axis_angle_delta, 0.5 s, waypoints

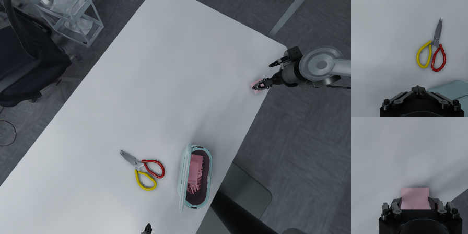R 325 -524 32, 18 -11 -98, -44 -90 2, 60. L 357 163 178, 15 -23 -96, 31 -91 27, 0. Camera 436 -37 762, 12 -18 -98, -77 -63 2

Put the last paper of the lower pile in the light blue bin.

right position: 0.6 0.2 1.2; rotation: 0.39 -0.87 -0.29 1.5; gripper: 4.9
left position: 0.0 0.0 0.0
